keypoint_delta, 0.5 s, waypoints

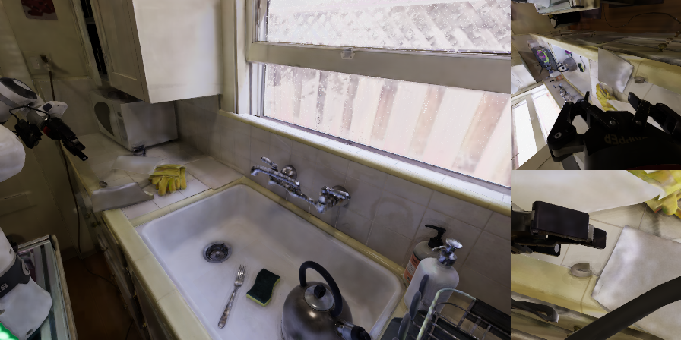R -630 395 843, 73 63 -26, -43 72 55, 82. Camera 559, 1 47 88, 100 -2 0

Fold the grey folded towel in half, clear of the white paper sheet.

done
